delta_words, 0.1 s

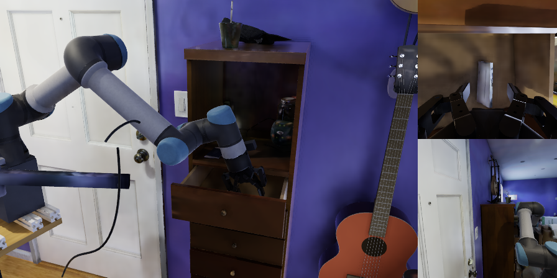R 135 540 946, 35 94 -2, 87 -33 -37, 64. Camera 493, 0 35 94, 100 0 0

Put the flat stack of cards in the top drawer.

R left 25 up 69 away 12 tipaway 5 ccw 2 tipleft 1 open 4
